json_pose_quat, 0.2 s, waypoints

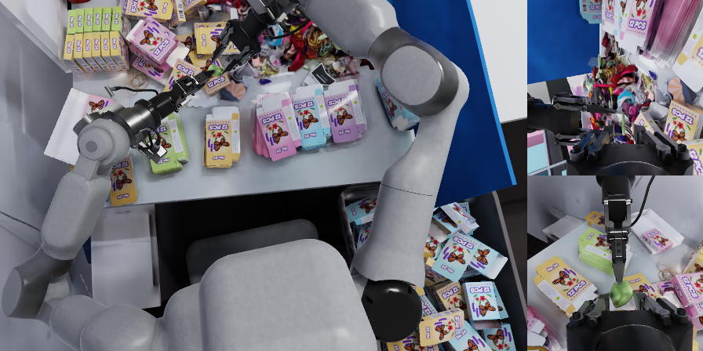R 555 -18 157, -24 67 -70, 86 48 16, 33. L 538 6 159, 50 -77 -41, -7 43 -90, 25. Camera 109 -29 1145, 17 -4 -98, -21 -98 0
{"right": {"position": [0.555, -0.018, 0.157], "rotation": [0.288, -0.443, -0.810, -0.256], "gripper": 0.033}, "left": {"position": [0.538, 0.006, 0.159], "rotation": [0.201, -0.165, 0.822, -0.506], "gripper": 0.025}}

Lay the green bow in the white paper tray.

{"right": {"rotation": [0.288, -0.442, -0.810, -0.257], "gripper": 0.028}, "left": {"position": [0.544, 0.000, 0.155], "rotation": [0.201, -0.166, 0.823, -0.505], "gripper": 0.024}}
